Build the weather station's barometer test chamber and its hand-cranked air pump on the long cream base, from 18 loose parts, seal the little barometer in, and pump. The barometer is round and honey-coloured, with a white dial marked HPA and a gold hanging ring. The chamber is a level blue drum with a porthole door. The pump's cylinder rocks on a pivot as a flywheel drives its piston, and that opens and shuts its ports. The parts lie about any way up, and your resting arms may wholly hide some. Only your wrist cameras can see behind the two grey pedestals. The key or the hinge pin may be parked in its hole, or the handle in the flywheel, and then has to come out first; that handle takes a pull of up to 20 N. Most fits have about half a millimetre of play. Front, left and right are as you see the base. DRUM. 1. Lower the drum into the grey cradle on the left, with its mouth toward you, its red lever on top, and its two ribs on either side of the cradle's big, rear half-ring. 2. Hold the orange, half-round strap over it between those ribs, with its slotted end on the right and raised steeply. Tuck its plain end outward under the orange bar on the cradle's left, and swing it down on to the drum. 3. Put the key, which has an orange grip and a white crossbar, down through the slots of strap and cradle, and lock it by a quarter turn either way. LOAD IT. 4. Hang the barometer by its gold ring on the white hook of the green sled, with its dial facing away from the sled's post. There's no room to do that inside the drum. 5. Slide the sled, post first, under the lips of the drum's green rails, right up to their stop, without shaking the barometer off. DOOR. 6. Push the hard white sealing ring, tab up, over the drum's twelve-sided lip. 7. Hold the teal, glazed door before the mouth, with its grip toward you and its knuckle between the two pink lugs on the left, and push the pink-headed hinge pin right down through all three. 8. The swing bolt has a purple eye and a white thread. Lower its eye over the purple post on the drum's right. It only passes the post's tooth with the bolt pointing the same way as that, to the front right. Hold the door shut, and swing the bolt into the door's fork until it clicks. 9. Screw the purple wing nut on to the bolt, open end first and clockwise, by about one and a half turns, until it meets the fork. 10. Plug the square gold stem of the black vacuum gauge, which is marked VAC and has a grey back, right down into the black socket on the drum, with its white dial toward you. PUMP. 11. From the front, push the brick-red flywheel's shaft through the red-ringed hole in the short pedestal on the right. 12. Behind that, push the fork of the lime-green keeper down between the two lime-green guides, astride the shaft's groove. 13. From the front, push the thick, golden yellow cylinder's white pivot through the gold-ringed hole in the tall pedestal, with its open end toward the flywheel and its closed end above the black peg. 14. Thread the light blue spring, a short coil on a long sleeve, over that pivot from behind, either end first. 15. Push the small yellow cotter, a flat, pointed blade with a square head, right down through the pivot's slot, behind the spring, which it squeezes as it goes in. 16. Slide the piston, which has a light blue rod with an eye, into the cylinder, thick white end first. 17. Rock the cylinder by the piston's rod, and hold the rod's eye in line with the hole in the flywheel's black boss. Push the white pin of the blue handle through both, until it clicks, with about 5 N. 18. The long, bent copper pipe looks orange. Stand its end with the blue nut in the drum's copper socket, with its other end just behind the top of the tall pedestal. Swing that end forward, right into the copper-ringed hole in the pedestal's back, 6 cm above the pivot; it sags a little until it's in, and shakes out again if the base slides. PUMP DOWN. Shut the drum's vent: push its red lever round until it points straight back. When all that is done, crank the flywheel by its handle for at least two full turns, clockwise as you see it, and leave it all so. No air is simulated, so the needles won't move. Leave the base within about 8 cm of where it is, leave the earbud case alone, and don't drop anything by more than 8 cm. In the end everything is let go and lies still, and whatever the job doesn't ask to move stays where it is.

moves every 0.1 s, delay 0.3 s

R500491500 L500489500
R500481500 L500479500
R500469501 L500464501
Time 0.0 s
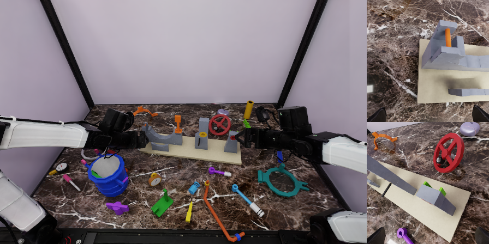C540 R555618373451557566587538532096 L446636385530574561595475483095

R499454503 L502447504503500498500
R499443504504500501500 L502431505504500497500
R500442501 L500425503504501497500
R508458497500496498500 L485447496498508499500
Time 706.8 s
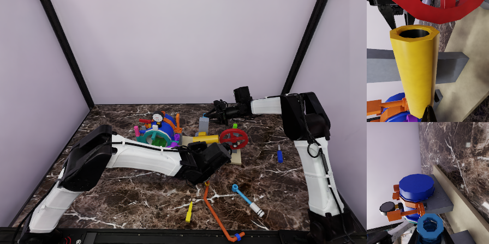C540 R520627414403526504526597496023 L510629375503539592519590461000

L500496506501499497500
L500496506501499497500
L500496506
L500496506501499497500
L500496506501499497500
L500496505501499497500
L500496506501499497500
L500496506501499497500
R499501498500500498490 L500496506501499497500
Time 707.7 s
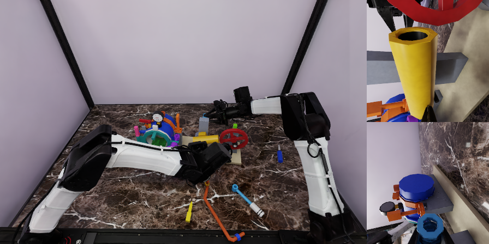C540 R520628414404526504526596495023 L511629375503539592518590461000

R498502497499501497490 L500496506501499497500
R498501495500501497490 L500496506501499497500
R499498495501501497490 L500496506501499497500
R499495494502500498490 L500496505501499496500
R498490494504499498490 L500496506501499496500
R497487494505499499490 L500496506501499496500
R497486495505499499490 L500496506501499496500
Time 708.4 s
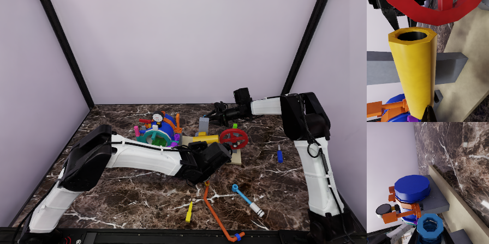C540 R521630414404529505529595492023 L511629375503539592518590461000

R497485495505499500490 L500496506501499496500
R496482496506498501490 L500496506501499496500
R496481496506498501490 L500496505501499496500
R496480497506498501490 L500496505501499496500
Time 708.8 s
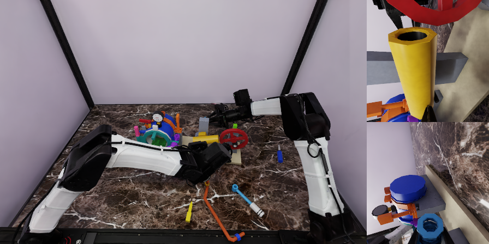C540 R521632413405531505530595490023 L511629375503539592518590461000

R496482497505498501490 L500496506501499496500
R497486498504499501490 L500496506501499496500
R499494499 L500496506501499496500
L500496506501499496500
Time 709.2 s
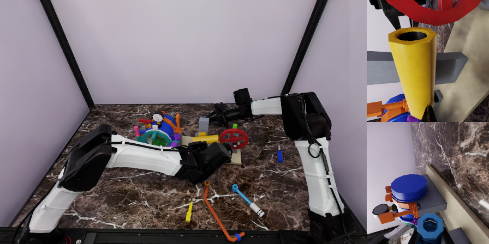C540 R520629413405530505530595494023 L511629375503539592518590461000

R500505500 L500496506501499496500
R501504500 L500496506501499496500
R500504501 L500496505501499496500
R500503501 L500496506501499496500
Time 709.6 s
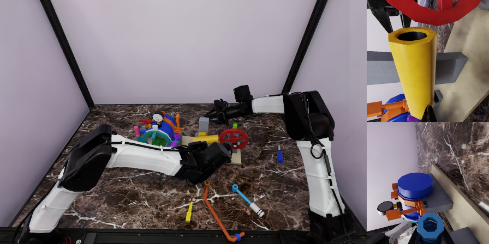C540 R520626412405530505529595496023 L511629375503539592518590461000

R500502501 L500496506501499496500
R500502501 L500496506501499496500
R500502501 L500496506501499496500
R500502501 L500496506501499496500
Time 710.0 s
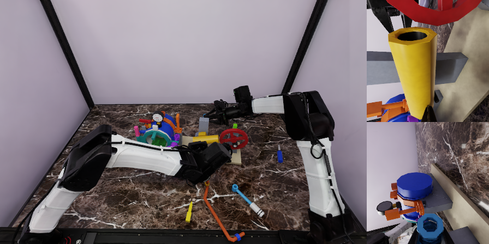C540 R520627412405530505529595496023 L511629375503539592518590461000

R500503501 L500496506501499496500
R500502501 L500496506501499496500
R500503499 L500496506501499496500
R500503498 L500496505501499496500
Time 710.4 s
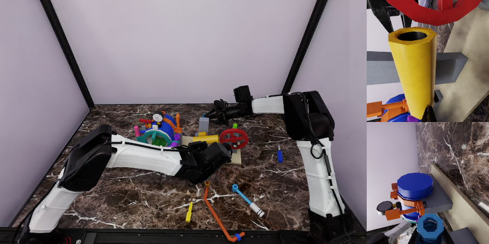C540 R520626412405529505529596497023 L511629375503539592518590461000

R500503498 L500496506501499496500
R500502498 L500496506501499496500
L500496505501499496500
L500496505501499496500
L500496506501499496500
L500496506501499496500
